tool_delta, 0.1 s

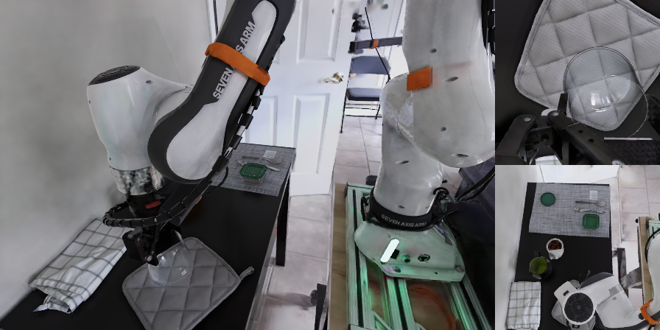R -186 414 359, -1 100 1, -33 1 -94, 73. Camera 541, -2 53 85, 100 4 0

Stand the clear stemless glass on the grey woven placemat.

R503501464499501499460
